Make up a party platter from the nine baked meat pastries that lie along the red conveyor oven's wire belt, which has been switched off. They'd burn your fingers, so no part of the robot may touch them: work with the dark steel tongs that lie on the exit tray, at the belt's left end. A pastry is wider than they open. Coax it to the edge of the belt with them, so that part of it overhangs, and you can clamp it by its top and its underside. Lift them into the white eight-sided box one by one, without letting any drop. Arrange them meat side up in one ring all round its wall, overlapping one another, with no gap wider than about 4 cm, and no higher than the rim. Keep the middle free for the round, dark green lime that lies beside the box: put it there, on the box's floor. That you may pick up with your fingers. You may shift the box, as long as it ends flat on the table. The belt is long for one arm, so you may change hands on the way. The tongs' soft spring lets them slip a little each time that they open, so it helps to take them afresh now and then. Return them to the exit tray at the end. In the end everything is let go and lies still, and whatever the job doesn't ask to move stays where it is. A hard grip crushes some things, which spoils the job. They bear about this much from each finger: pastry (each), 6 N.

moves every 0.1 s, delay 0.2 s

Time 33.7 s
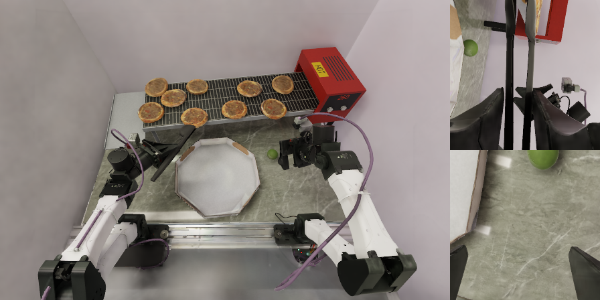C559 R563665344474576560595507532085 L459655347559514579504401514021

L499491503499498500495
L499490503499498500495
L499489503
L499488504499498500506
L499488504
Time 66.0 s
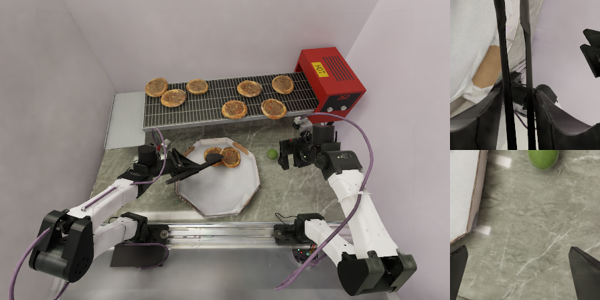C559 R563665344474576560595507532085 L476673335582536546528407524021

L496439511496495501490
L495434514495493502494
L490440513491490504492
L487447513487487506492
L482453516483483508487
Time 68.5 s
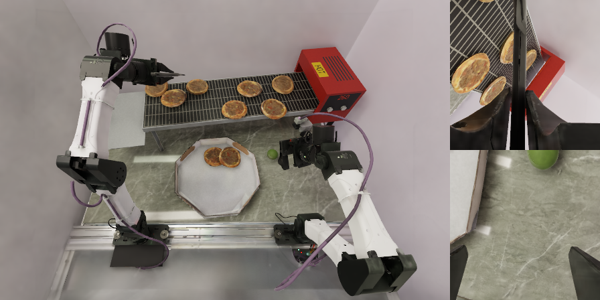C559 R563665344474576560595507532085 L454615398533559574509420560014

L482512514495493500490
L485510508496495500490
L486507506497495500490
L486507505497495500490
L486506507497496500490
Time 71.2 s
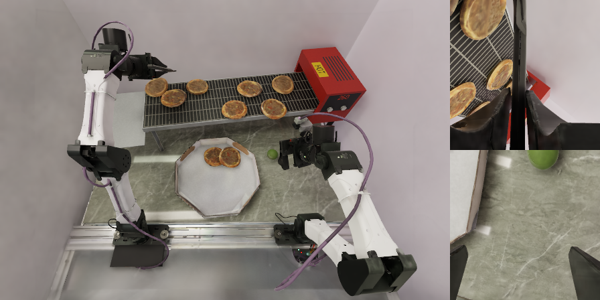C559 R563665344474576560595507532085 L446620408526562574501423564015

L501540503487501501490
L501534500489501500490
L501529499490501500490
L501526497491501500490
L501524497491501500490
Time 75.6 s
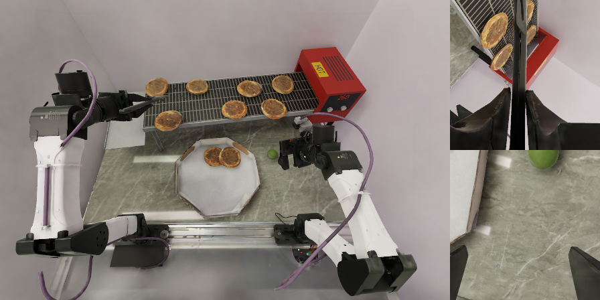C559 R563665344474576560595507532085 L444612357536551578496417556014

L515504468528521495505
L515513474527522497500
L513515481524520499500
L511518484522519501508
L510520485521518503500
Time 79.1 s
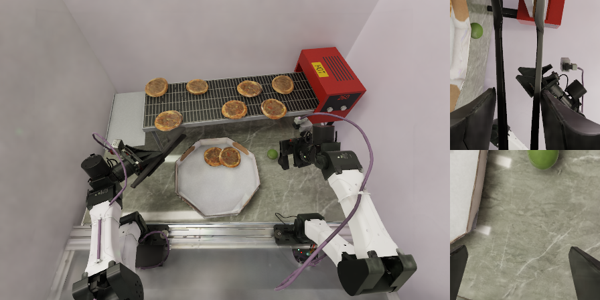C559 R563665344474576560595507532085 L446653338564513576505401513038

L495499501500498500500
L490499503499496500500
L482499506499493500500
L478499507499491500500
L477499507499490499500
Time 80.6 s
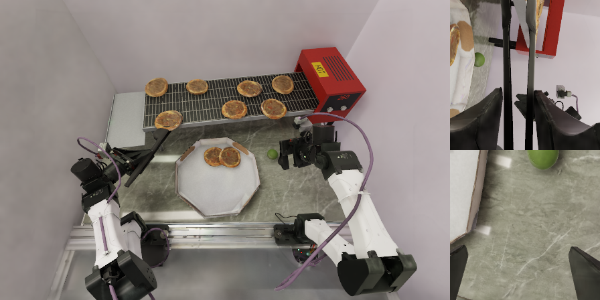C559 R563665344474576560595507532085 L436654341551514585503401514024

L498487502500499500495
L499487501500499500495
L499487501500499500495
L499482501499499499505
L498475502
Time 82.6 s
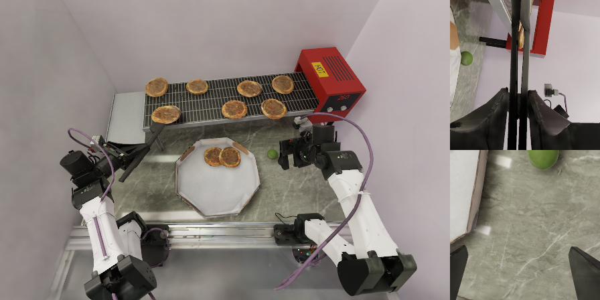C559 R563665344474576560595507532085 L436643341551514585502401514018

L508497498503504502500
L517493495505509504500
L529489492508515506500
L538485489511519507500
L542485487514521508500
L542486487515521508500
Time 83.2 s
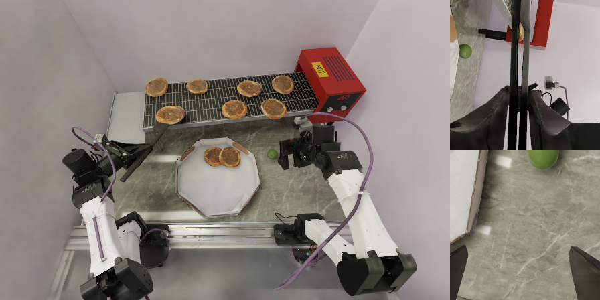C559 R563665344474576560595507532085 L442642340559513580505401512018

L541490487515521507500
L541493488515521506500
L540501490513520505500
L539508491510519505500
L538519493506518504500
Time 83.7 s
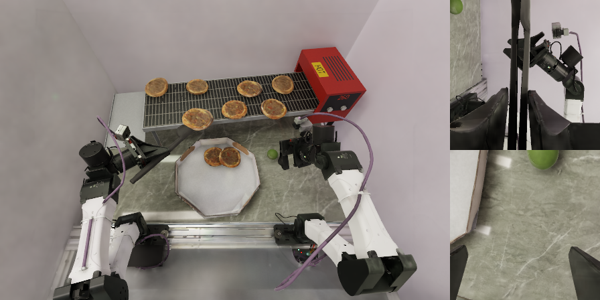C559 R563665344474576560595507532085 L459639334580508560511401499018

L537528494503516504500
L525525498503510503500
L522531498500508504500
L521533498499508504500
L518528497501507504500
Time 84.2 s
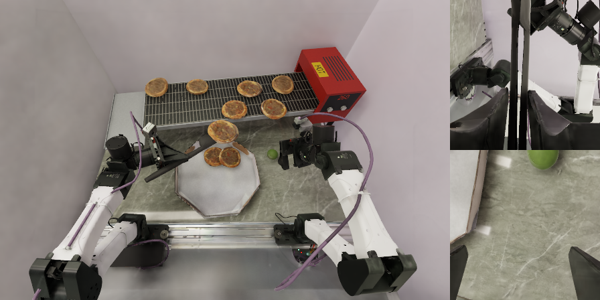C559 R563665344474576560595507532085 L472646332590512541513401500018

L520535495498509504500
L519540496496507505500
L516532495498506504500
L516538494495507505500
L515539495495507506500
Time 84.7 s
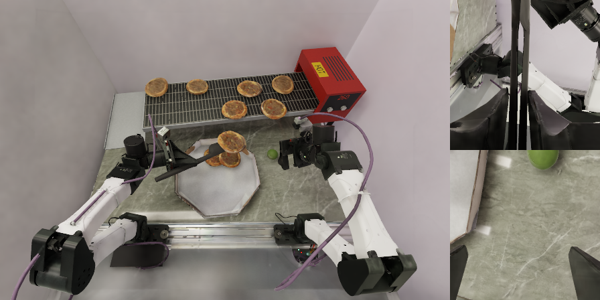C559 R563665344474576560595507532085 L479657331593520531518402508018

L513533495497506505500
L513534495496506506500
L512529496498505506500
L512527496498505505500
L512523498499504505500
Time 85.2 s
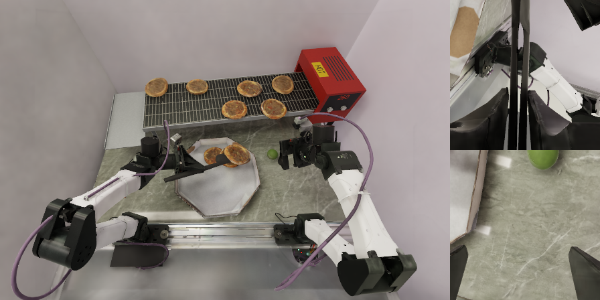C559 R563665344474576560595507532085 L484669331593529523525405518018

L511515500502503504500
L511511501504502504500
L510507502505502503500
L509505503506502502500
L509504503506502502500
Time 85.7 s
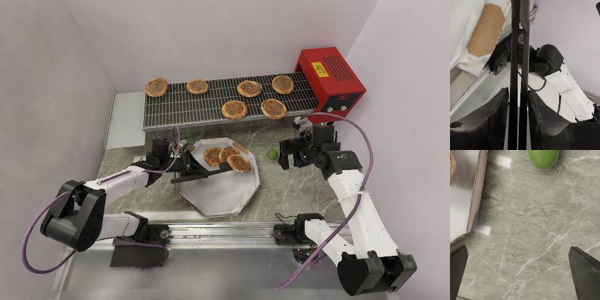C559 R563665344474576560595507532085 L487677331591538519533409525018

L509504502505503502500
L509503502505503502500
L508502502505503501500
L506501500505503501500
L505500498505503500500
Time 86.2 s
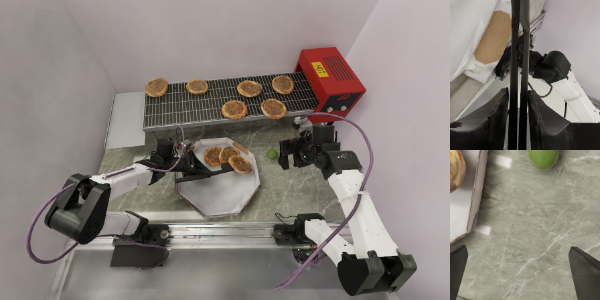C559 R563665344474576560595507532085 L489680332589541519536410525018

L504498498505503499500
L504497498505503499500
L504497498505503499500
L504497498505503499500
L504497498504503499500
L502497499503502499500
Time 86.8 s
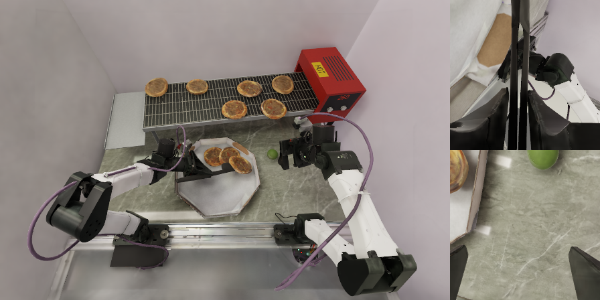C559 R563665344474576560595507532085 L489681332589542518537410524018

L501498500
hold
hold
hold
hold
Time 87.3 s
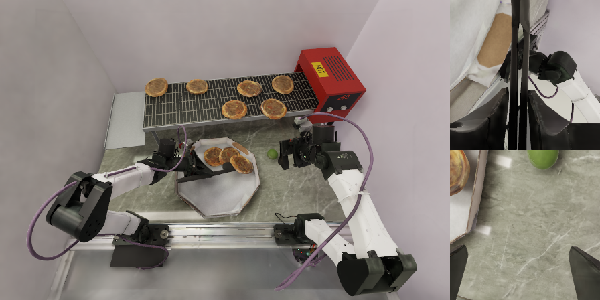C559 R563665344474576560595507532085 L490680332589541519537409521018

hold
L503503500
L505506500
L507509500
L508511500
L505510501499498500514
L502511501499498500513
L498513500498497501510
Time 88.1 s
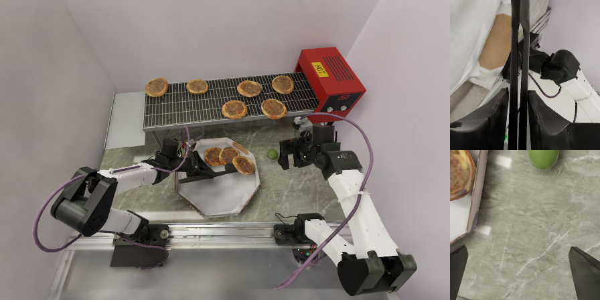C559 R563665344474576560595507532085 L493682332591539517536409518025

L495516498497497501500
L489518494496497502500
L485519491496497502500
L481519488495497502500
L478517487496498502500
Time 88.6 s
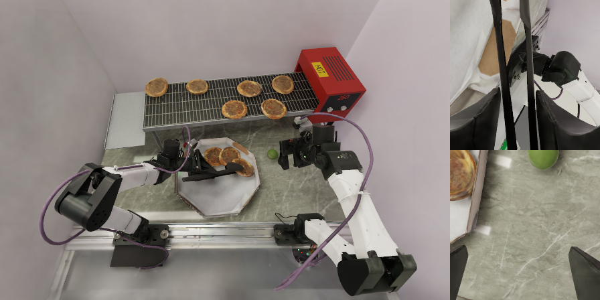C559 R563665344474576560595507532085 L493684332591538517536408516031

L475513486497498501500
L475508484
L473505481
L472504478496501501500
L474497478496501499494
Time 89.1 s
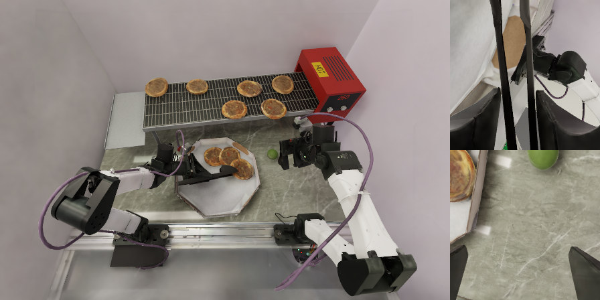C559 R563665344474576560595507532085 L486685331590538520535408516031

L477491477496501497494
L484480482496500495489
L488471489496499495493
L493462501496497497490
L496452513495494499494
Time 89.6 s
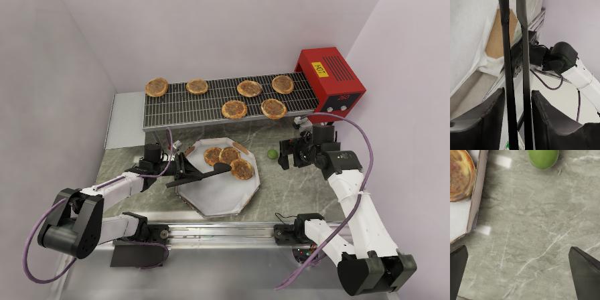C559 R563665344474576560595507532085 L480677328592531523530405509020

L498445522496491500492
L496446524494488501495
L492451524491484503493
L489453526489481504493
L486454528488478505487
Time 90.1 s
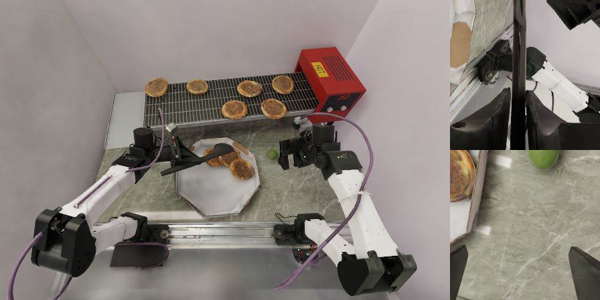C559 R563665344474576560595507532085 L481652337592526530526404503015

L483456529488476506490
L479461532486474506490
L476467535484472506490
L472477541482471506490
L470484543481470505490
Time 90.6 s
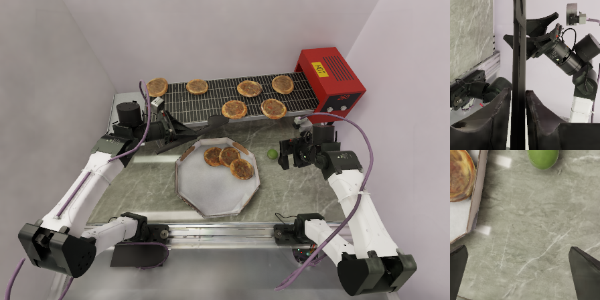C559 R563665344474576560595507532085 L478626347583528549527404508014

L468492544481470505490
L468496543483471504490
L472502535485476504490
L471505535486477503490
L469505537486477503490
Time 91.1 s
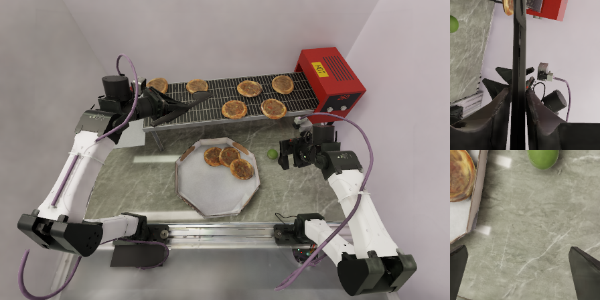C559 R563665344474576560595507532085 L470615363566537566526407526014

L471505535488478502490
L469505537489478502490
L468507537489478501490
L469506535490479501490
L467508538491479501490
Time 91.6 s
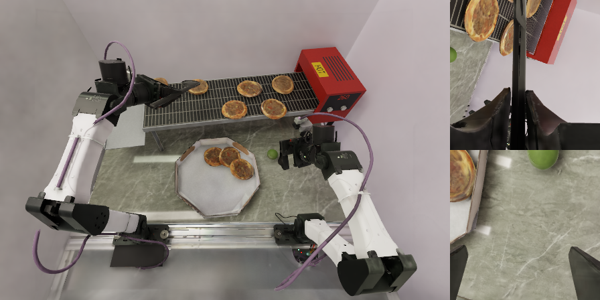C559 R563665344474576560595507532085 L463613376552543574522410538014

L466510538491479501490
L467510536491480500490
L465511538492480500490
L464512538492480499490
L464511536493481499490
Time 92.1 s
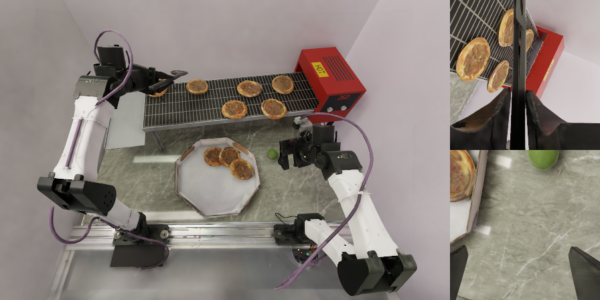C559 R563665344474576560595507532085 L455613390538547580515412545014

L463512537493481499490
L462513537494481499490
L463513535494482499490
L461515536495482498490
L459515536495481497490
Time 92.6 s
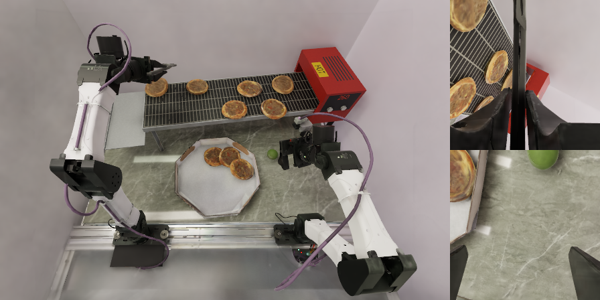C559 R563665344474576560595507532085 L446614405526549583506413549014

L460515535496482497490
L462513532496483497490
L466512526497485498490
L469510521497487498490
L472509516497488498490
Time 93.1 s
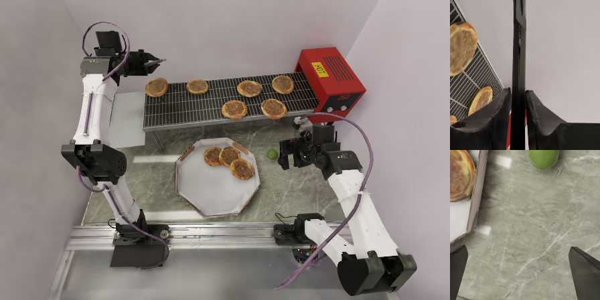C559 R563665344474576560595507532085 L437617418516549585497414550014

L474508514497489498490
L477509509497490499490
L479510507496491499490
L479510507496491499490
L479510508497491499490
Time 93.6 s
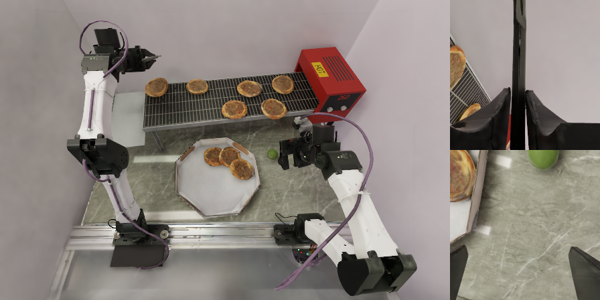C559 R563665344474576560595507532085 L433617423513548587493413549014

L478511508496490499490
L478512508496490499490
L480510507496491499490
L482511504496492499490
L483510501496493499490
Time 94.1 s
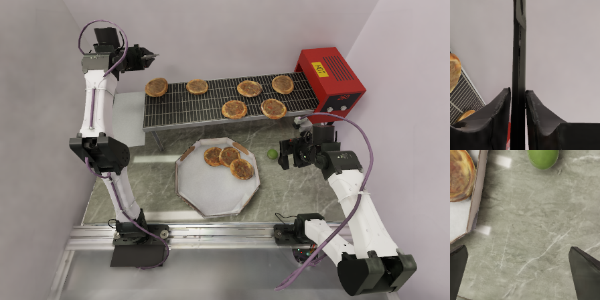C559 R563665344474576560595507532085 L431618426510548587491413549014

L483509500496493500490
L484509500496493500490
L484509500496493500490
L486508500497494500490
L490507500498496500490
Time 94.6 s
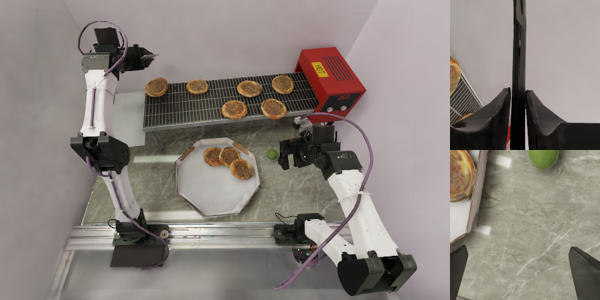C559 R563665344474576560595507532085 L429619426508549587490414550014

L495505500
L500505500
L502502499
L502501499
L502499499
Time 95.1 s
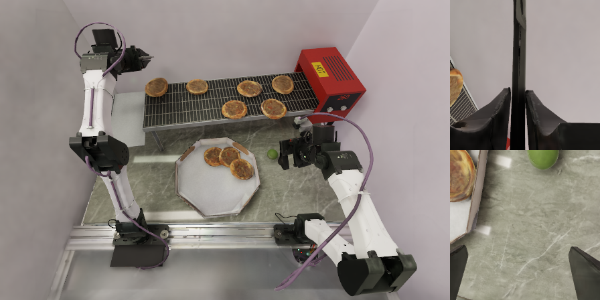C559 R563665344474576560595507532085 L426620426505551586488415551014

L502494499
L502493499
L502493499
L501502501499500499490
L501512502497500499490
L501522504494500498490
L500532506491500498490
L500539508489500498490
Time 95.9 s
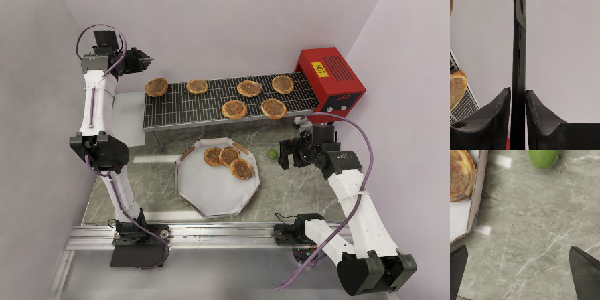C559 R563665344474576560595507532085 L426623426505553585487416553014

L499548509487500498490
L499547507487500498490
L500538503489500498490
L500531500490500497490
L500531499490500497490
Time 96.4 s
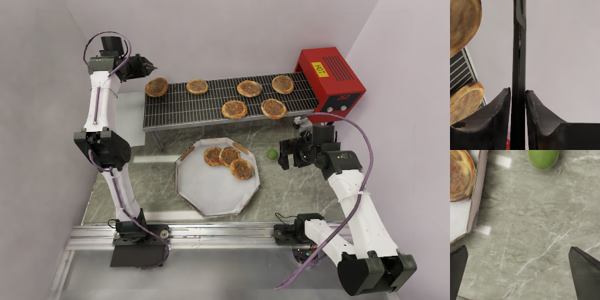C559 R563665344474576560595507532085 L426633428505560580486422560014

L501529494489500497490
L502526489488501497490
L503522483488501497490
L504517479487501497490
L505512473487501497490
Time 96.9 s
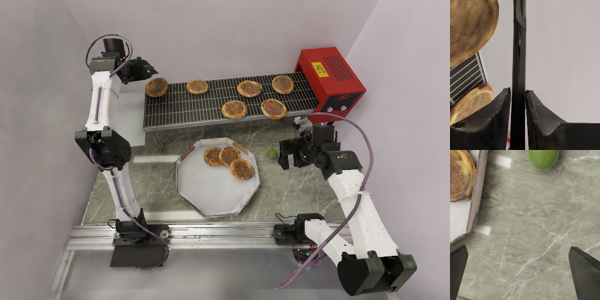C559 R563665344474576560595507532085 L426638426506566575485426566014

L506503468488500497490
L508499463488501497490
L509497456486501497490
L510497455486501497490
L512498456486501496490
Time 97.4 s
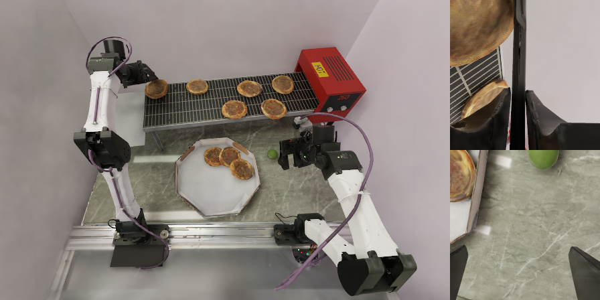C559 R563665344474576560595507532085 L427637420506571570484431571014

L512498458487501496490
L512501455485501496490
L512506453483501496490
L513512451481501496490
L514515452481501496490
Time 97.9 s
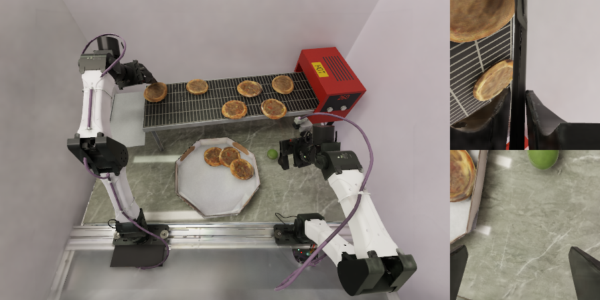C559 R563665344474576560595507532085 L428632411507574567482435573014

L515517451482502497490
L516517449483502497490
L516517448483502497490
L516517447483502497490
L516518449484502497490
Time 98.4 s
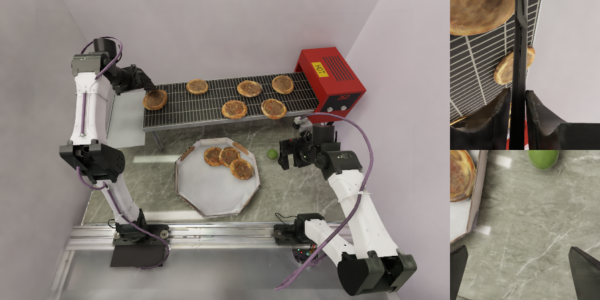C559 R563665344474576560595507532085 L430630399508578562480440578015

L515518450485502498490
L515518450485502498490
L515517450486501498490
L514517451486501498490
L514514453489501499490
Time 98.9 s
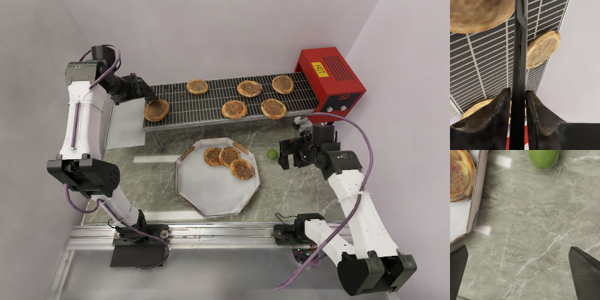C559 R563665344474576560595507532085 L433630387509580559480443580015

L513511456491501499490
L511510464493501499490
L509509470493500499490
L507509479493500500490
L506510483493500500490
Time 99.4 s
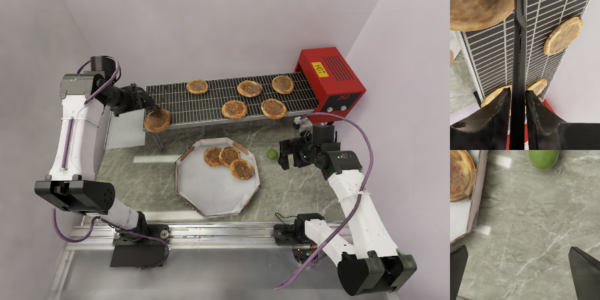C559 R563665344474576560595507532085 L437629375511581558480444581014

L505512486493501500490
L505513488493501500490
L505507489495501500490
L505502492496501500490
L504494496500501500490
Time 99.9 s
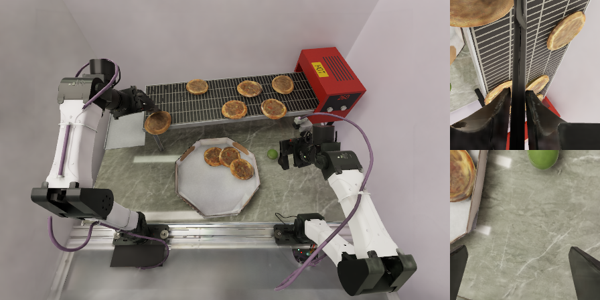C559 R563665344474576560595507532085 L437629373511580559480444580014

L503486500503501501490
L503474500509501502490
L502465500513501503490
L503458490518502503490
L503451482522504502490
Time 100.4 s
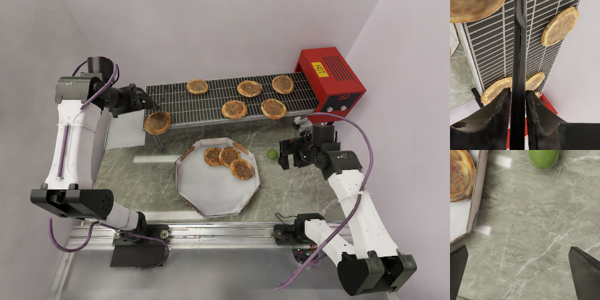C559 R563665344474576560595507532085 L438624374510577563480439577014

L502452471525507499490
L502461465524511496490
L503476466521514495490
L504483471521516495490
L510494475521520496490
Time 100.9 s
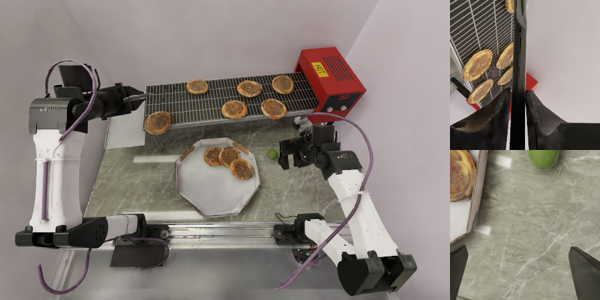C559 R563665344474576560595507532085 L437607361514555582481420557014

L514499475521523497490
L516507475522525499504
L517512476523526501500
L517522478522526502506
L516527480520525503500
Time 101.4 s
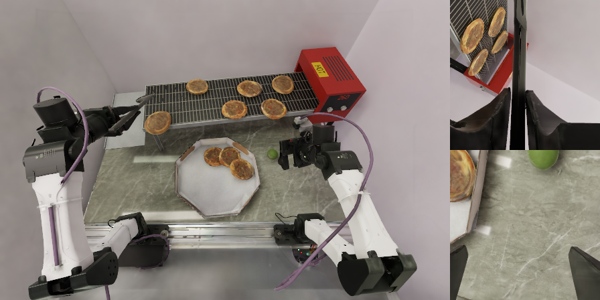C559 R563665344474576560595507532085 L438611349531534589485410540014

L514524483517523503500
L513525483516522504509
L512528483515521505500
L512536482513520505500
L510525486510516504500
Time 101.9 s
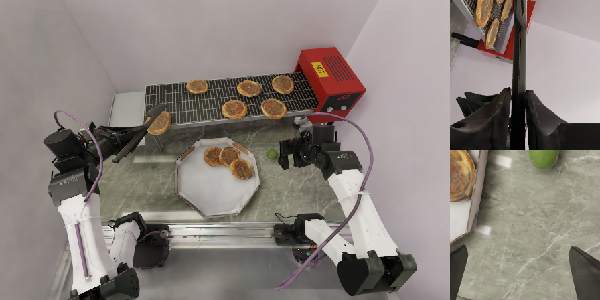C559 R563665344474576560595507532085 L441625340549518585495403524015

L509525487510515505514
L508528487509513505507
L507535486508512505500
L506537490505509503506
L505532494504507502509
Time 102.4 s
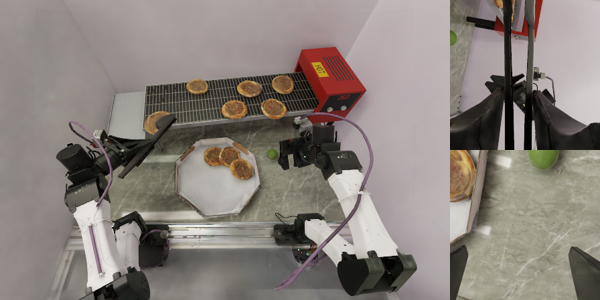C559 R563665344474576560595507532085 L444636336558514580502401516023

L503528497503506501507
L500523499502504501507
L498518500502503501506
L497516500
L498515500501501500500
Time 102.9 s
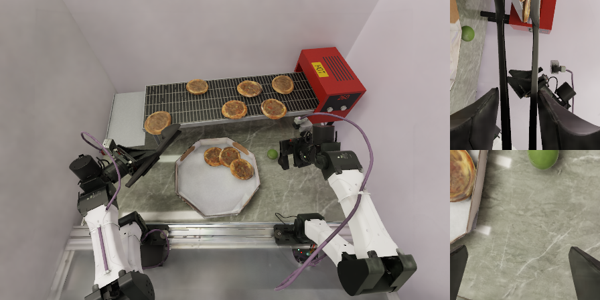C559 R563665344474576560595507532085 L444646335560513579504401513038

L499512499
L498510499
L496508501499500499500
L495510501
L495512501498500498500
